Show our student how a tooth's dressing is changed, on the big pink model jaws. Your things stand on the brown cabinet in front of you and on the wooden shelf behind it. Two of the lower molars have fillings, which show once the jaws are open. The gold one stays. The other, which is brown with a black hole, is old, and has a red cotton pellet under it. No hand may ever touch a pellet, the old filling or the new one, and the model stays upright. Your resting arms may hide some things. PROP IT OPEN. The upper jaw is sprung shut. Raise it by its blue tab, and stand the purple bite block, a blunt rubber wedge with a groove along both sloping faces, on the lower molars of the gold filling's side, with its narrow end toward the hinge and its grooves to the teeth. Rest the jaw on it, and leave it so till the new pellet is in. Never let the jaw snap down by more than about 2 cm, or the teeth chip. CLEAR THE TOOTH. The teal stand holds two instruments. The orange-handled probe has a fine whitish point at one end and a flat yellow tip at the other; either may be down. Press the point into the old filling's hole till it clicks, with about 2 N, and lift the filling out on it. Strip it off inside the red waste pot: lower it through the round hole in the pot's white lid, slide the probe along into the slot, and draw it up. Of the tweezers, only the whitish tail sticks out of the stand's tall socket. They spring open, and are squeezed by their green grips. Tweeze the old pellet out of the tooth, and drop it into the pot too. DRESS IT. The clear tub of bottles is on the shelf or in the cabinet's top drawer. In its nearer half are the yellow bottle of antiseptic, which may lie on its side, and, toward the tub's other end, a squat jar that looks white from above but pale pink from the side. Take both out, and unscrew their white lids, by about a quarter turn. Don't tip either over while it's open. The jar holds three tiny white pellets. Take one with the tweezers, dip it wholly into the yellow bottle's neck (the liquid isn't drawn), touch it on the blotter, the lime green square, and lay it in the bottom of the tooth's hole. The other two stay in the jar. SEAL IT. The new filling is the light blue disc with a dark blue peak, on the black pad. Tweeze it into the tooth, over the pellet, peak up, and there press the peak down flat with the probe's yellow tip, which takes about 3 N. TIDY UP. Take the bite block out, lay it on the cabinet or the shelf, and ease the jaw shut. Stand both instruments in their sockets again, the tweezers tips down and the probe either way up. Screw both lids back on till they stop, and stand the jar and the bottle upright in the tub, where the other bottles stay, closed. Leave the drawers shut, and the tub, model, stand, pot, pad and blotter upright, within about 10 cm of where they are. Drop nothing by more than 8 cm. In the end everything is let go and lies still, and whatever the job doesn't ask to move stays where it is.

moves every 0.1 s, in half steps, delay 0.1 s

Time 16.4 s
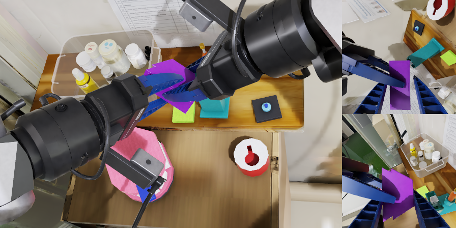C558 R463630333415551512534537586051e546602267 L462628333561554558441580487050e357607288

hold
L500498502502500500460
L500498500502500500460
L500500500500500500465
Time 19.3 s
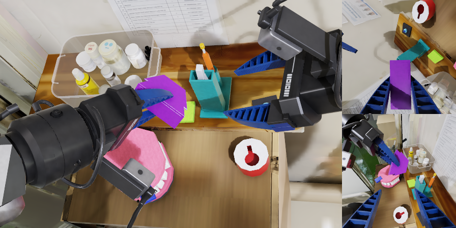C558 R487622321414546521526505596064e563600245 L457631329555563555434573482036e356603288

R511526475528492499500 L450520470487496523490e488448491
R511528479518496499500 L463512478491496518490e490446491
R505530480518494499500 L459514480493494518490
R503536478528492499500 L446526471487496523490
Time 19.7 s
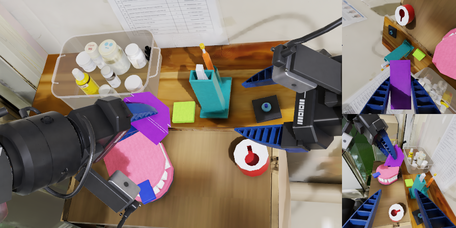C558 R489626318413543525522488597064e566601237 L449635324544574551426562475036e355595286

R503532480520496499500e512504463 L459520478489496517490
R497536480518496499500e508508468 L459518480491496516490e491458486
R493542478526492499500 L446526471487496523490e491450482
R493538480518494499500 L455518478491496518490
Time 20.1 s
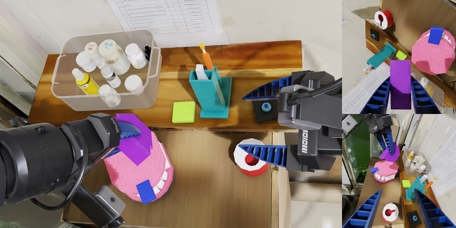C558 R488632315412539529517469594064e568604231 L439640318532584545419548468036e353590285

R491536482518496501500 L457518478491496518490
R487542481528492499500 L444524471487496523490
R489540481520494499500 L455520478489496519490e497466486
R487536483520496501500 L455520478489496517490e497462484
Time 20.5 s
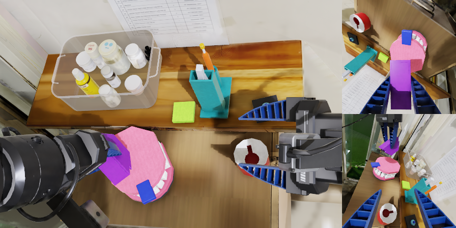C558 R486639311411534531512453587064e568610225 L429645312518591538414533462036e353586283

R483540483526494501500 L445520475489494523490
R485538483518494501500 L453518478491496518490
R483532485520494501500 L457520476489498517490
R477534485526494499500 L442524471485496523490e500476490
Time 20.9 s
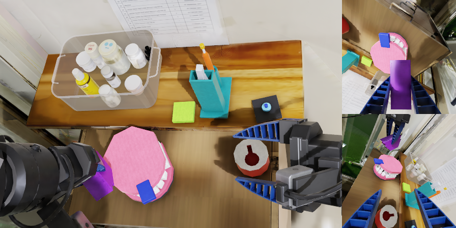C558 R483646308410529532508438578064e567618221 L420649307505595531411518458036e353581282

R479530485520494501500 L451520476489496519490e503470490
R473530485524492501500e477562483 L478506493496498508490
R465538484532492498500e467574480 L496500498
R453538482534492502500
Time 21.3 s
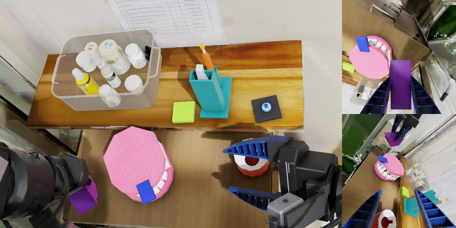C558 R478653306408524532503424564064e564628218 L412652304495597525411506455036e353578280

R449534483534490502500 Le503474490
R441530485532490500500 Le503468486
R433526487532492500500 L496498502
R458512492518496501500
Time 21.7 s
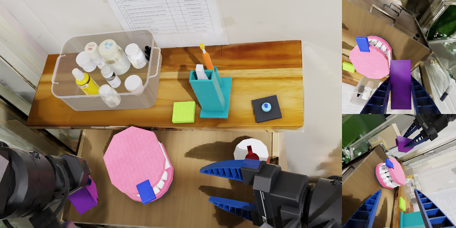C558 R467659303406516531498409541064e556641216 L412652304494597525411506455036e354574279

R458508492516494501500
R450510496522494499500 Le503476488
R448508495520494501500 Le503474488
R472504495512496501500e472526499
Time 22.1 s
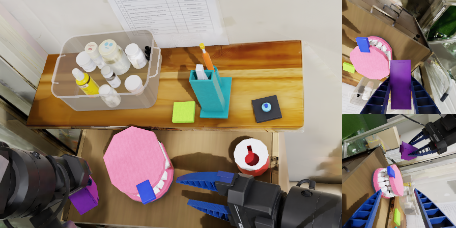C558 R457660302405511529497404527064e550648217 L412652304495597525411506455036e354573278

R478506497508498502500e474524499
R476506499510498500500
R474508497510498500500
R478506499508498500500
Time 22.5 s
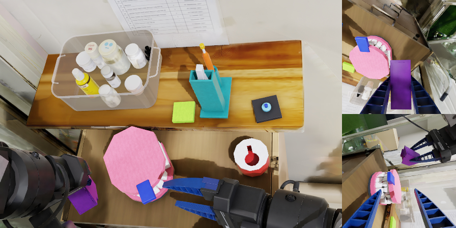C558 R452661302404509528496402518064e546652217 L412652304494597525411506455036e354572278

R482506499506498500500
R484504499506498500500
R486506499506498500500
R486506499506498500500
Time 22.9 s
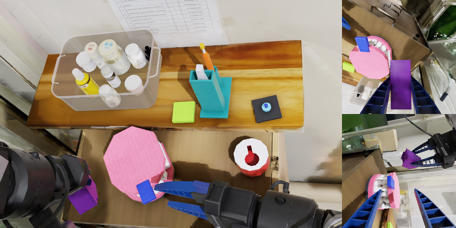C558 R448661301404508527496401513064e543654218 L412652304494597525411506455036e354571278

R486506497
R492504496
R496502498
hold
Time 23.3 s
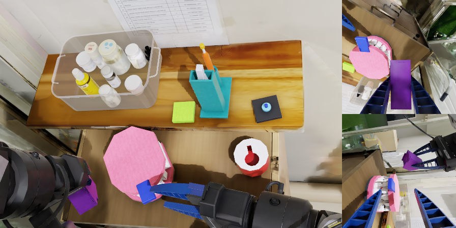C558 R447662301404507527496401511064e542655219 L412652304494597525411506455036e354571278

hold
R482502503502498500500
R470502507
R472500507
R484502503
R486502503
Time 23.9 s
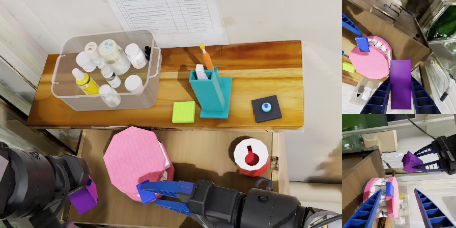C558 R442661302404507526496401510064e540656221 L412652304494597525411506455036e354571278

R486504505
R484504505
R486504503
R484502503
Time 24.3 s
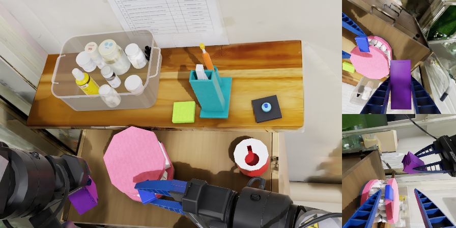C558 R439662303404507526496401510064e539656223 L412652304494597525411506455036e354571278

R484502505
R490502502
R496504500e492506494
R500504500e494506494
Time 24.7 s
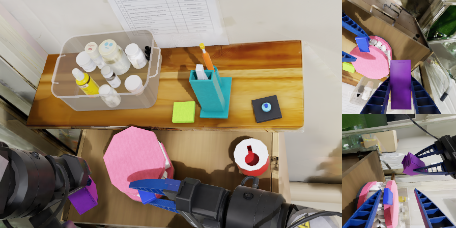C558 R437662304404507526496401510064e538657224 L412652304494597525411506455036e354571278

hold
R502504500
R502504500
hold
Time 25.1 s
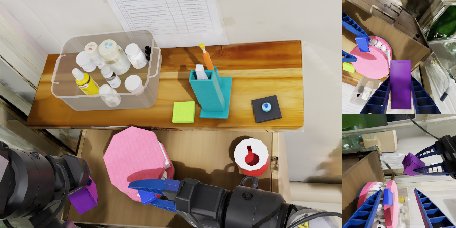C558 R437662304404507526496401510064e537658223 L412652304494597525411506455036e354571278

hold
R500500500500502500460
R500500500500502500460
R498498498500500502460
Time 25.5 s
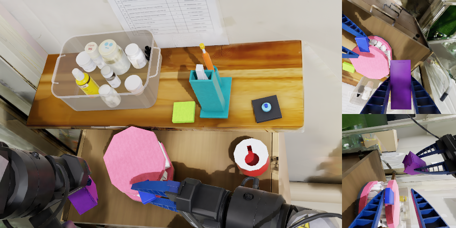C558 R437662304404507527495401510040e537658223 L412652304494597525411506455036e354571278

R498498500500500502470
R500500500500500500483
R500500500500500500491
R500500500500500500491
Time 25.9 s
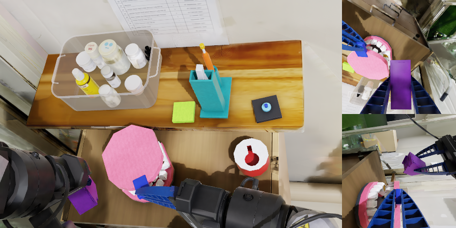C558 R437662304404507527496401510010e537657224 L412652304494597525411506455036e354571278

R500500500500500500491
R496482508486500493491
R495464516469500488491
R493454520471498483491
R491456524471498483491
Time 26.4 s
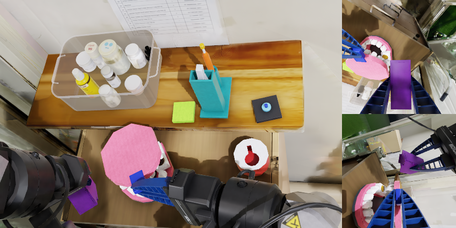C558 R436658306404516525491404527010e542652231 L412652304494597525411506455036e354571278

R489458527471498483491
R487460529471498481491
R486462533469498484491
R486464535469498484491e472448583
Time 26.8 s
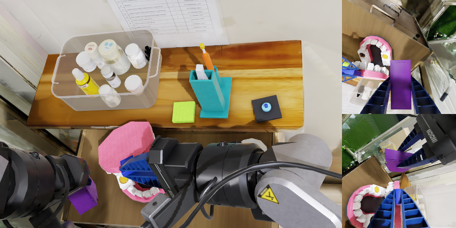C558 R434650311407532518481416550010e545639249 L412652304494597525411506455036e354571278

R486468539467498484491
R484468541467500484491
R482472543467500484491
R482474543467498486491
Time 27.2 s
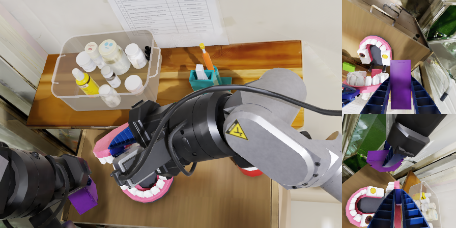C558 R431644318411546508472434570010e538628265 L412652304494597525411506455036e354571278

R482480541469500486491
R484486537475500487491
R488488531480500491491
R493492518488500495491
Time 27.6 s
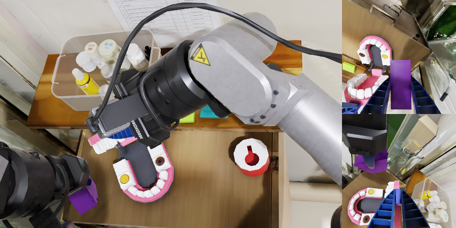C558 R428641325416554496466453581010e526617276 L412652304494597525411506455036e354571278

R493494514492500496491
R493496514490500497491
R493494516490500495491
R493496516490500495491e471460515
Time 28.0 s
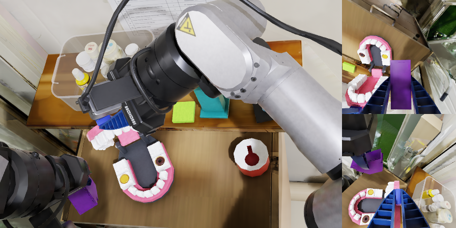C558 R427640328418557492464461585010e519612279 L412652304494597525411506455036e354571278

R493496514490500497491e471458513
R495496516490502495491
R497496512494502494491
R498496506
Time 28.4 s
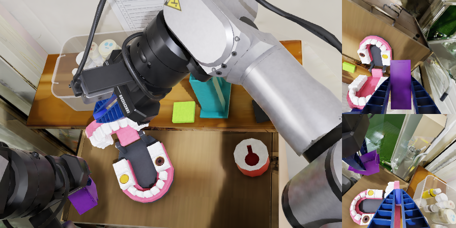C558 R426640330420558487464469588010e513606282 L412652304494597525411506455036e354571278

R500498504
hold
hold
hold
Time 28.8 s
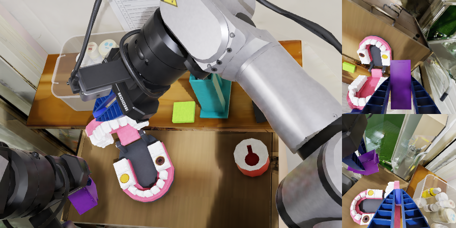C558 R426640331420559488464469588010e512605282 L412652304494597525411506455036e355571278

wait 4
L517506513512502505490
L533512524523504513490
L539534520523508517490
L533546516521508513490
L522546509515506511490
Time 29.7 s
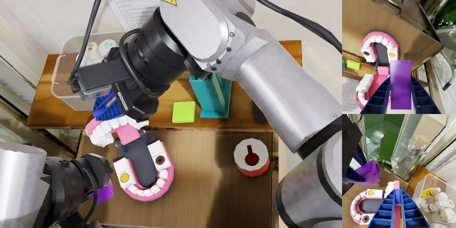C558 R426640331420559488464469588010e511605282 L419656308488591539409506458036e367571285

L520532509515504511490e575492520
L521520511517504511490e577484512
L519510513517506511490
L512508507510504507490
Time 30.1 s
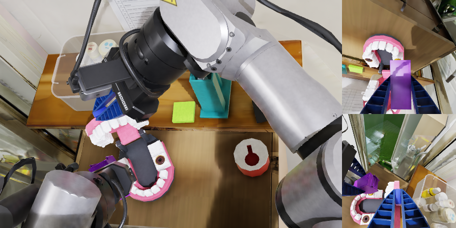C558 R426640331420559488464469588010e511605282 L423662310483585550408504462036e381571289

L504508508
L499508512
L497510514502500502490
L497508514e508500500
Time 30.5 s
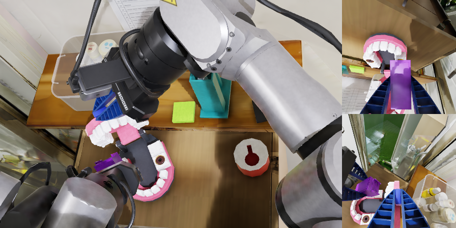C558 R426640331420559488464469588010e511605282 L424663312482583553407503463036e385572290

L499508512502500502490e508500500
L500504510
L500504504
hold
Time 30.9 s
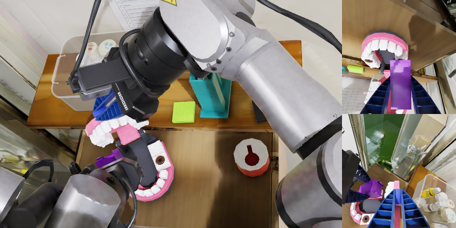C558 R426640331420559488464469588010e511605282 L424664314481582554407503463036e386572291

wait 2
L496504508
L493508514
L493508512502500502490
L495506510
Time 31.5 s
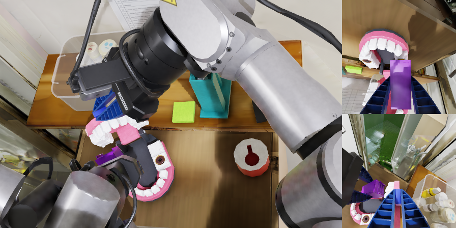C558 R426640331420559488464469588010e511605282 L423665316481582554407503463036e385573291

L497508510
L495508512
L496506508
L496506506
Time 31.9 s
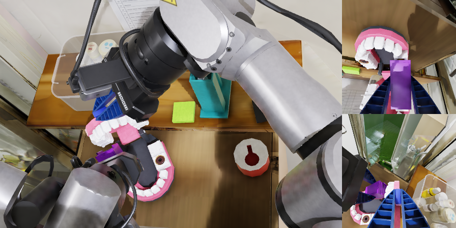C558 R426640331420559488464469588010e511605282 L422667318480581555407502463036e385574291

L498508504
L498506502
hold
hold
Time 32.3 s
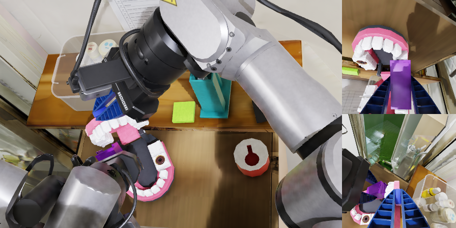C558 R426640331420559488464469588010e511605282 L422668319480581555407502463036e385575292

hold
L500500500500500500515
L500500500500500500515
L500500500500500500512
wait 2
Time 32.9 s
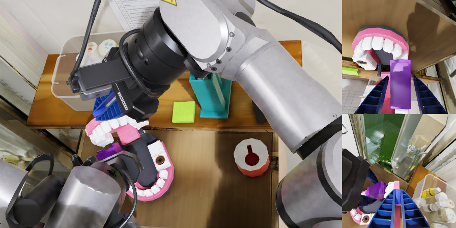C558 R426640331420559488464469588010e512605282 L422668319480581555407503463049e385574292

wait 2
R504500494504500504491 L503482488
R505500486510500505491 L509466478
R505502490506500504491 L511472485
R506504492506498502491 L505476488
R505504490506500502491 L501474482
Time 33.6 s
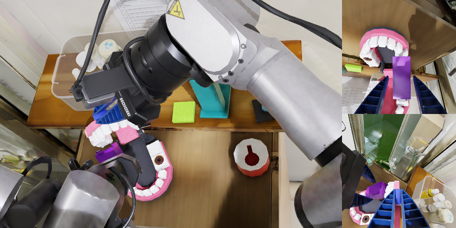C558 R426640329419558490464464586010e517607280 L423664316480581555407502463049e385572290

R507504490506500502491e532498492 L505472484
R506504492504500502491e526494493 L505478488
R504504496 L504486494
R506504492506500502491 L502492498
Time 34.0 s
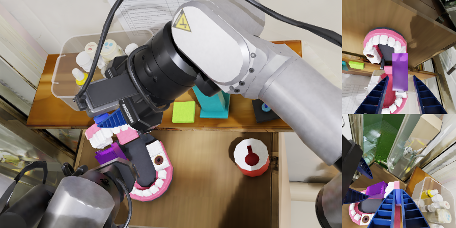C558 R427640328418556493465460585010e522608279 L423660313480581555407502463049e385569289

R507506488510500503491 L500496498
R507506490508500504491
R507506490508500504491
R507506488510500503491
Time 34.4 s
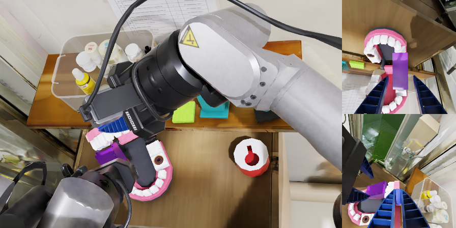C558 R427640326417555496466454582010e526610277 L423659313480581555407502463049e385569289

R507504490508500504491
R506502494
R504504498
R502504500
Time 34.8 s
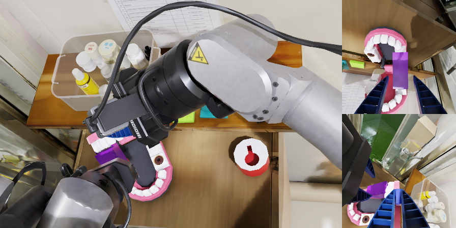C558 R428641325415553498467450580010e530611275 L423659313480581555407502463049e385568289

R502502500
hold
R502502500
R502502500
hold
R502502500500500498521 L478482491492498490500
R502502498500500498521 L457466480483498483500
R500500500500500500515 L461466484487498483500
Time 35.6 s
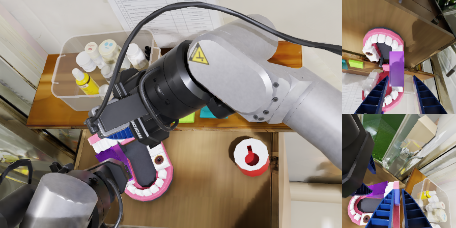C558 R428641324416554498467450580021e530611275 L420657311483584551407504463049e378567286

R528492503496508500500 L474462497485498481500
R558484505492516500500 L476450509481498477500
R546488506496512498500 L487460513489496483500e428520466
R526502505494520498500 L493460520487496481500e445526475
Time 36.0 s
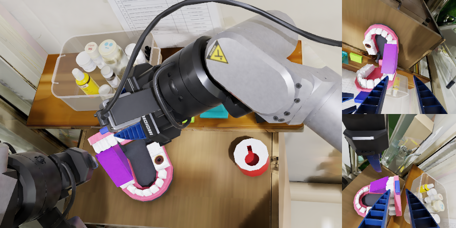C558 R435639325416554502472453584029e535610273 L414648310495591541409512461049e357567276

R520510507488532499500 L493450524479498475500
R516514501492518498500 L495462524489494483500
R516494503492518498500 L499466526487496483500
R521476511488530499500 L502454532479500477500
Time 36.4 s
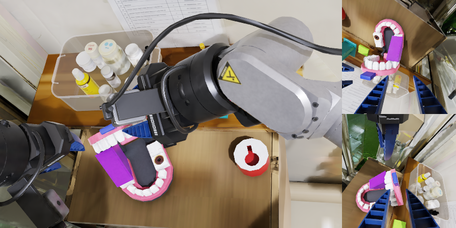C558 R439639327417554513487459590029e541608269 L413640314507595530411519458049e348570271

R514482507494518498500 L499464530487496483500
R514474507494518498500e510482494 L506472534487496485500
R523460515488530497500 L510468546479498479500
R525442519490532498500 L517470561479496475500
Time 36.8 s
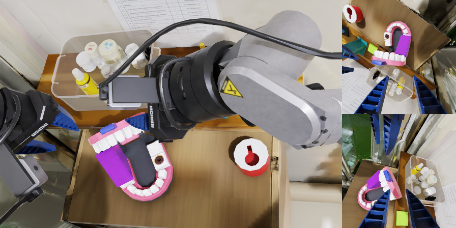C558 R443633329421556524505466594029e544603267 L414632321520596518415526454049e348571272

R523442519490530498500 L523482565479496475500
R515464511494520496500 L516492543485496485500
R514466509496518496500 L518500545485496487500
R519464511490524498500 L529500557483500481500
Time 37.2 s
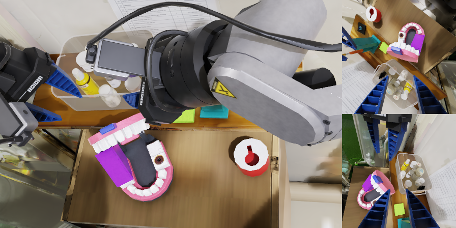C558 R447623333427559535523473593029e546594266 L418628332534594506421532449049e353573278

R517462513492522498500 L525504557485498483500
R521460517492526496500 L511504529492498492500
R527454523488532497500 L504504506
R527454525488534499500e482466507
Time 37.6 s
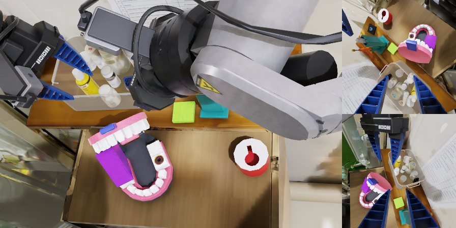C558 R451615335435563543541480589029e545587266 L422628340542591499424535445049e361576285

R527462527488536499500e480472507 Le502486494
R523472523488534499500 Le504484494
R525478525488534497500 L496502502
R527502525488536497500
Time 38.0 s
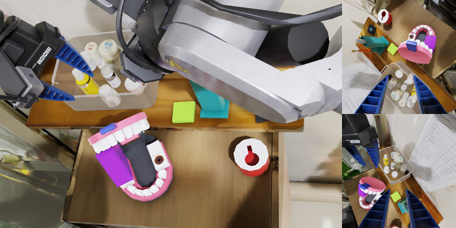C558 R457608340449568552563488577029e541581267 L422628340542591499424535445049e362575284

R525516525488536499500
R525540523486534497500
R527550527486534497500
R525562523486532497500
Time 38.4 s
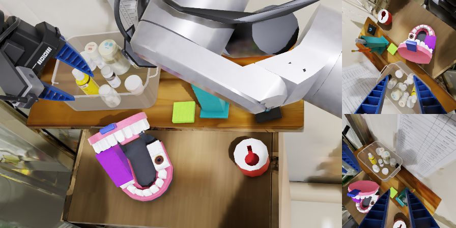C558 R463612346464574557581494558029e537578269 L422628340542591499424535445049e362574284

R523568523488530499500
R517556515490522498500
R519560515490520498500e488500507 Le502488496
R521566517490522498500e484502509 Le502488494
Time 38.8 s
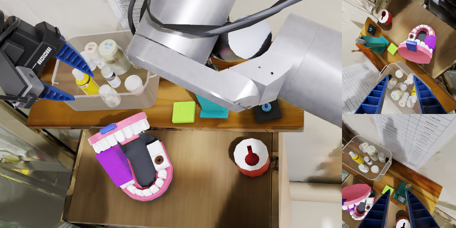C558 R467624350476578557591498541029e533580272 L422628340542591499424535446049e362574284

R521564515490522497500
R510540509494514498500
R510536507496512498500
R512536509496512498500
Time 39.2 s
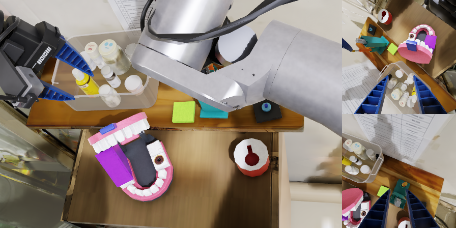C558 R470633352483581556596499529029e531581274 L422628340542591499424535446049e362573284

R510538507494510498500
R510530507494510498500
R508524506496508498500e490496502
R506520504498506498500e494494500
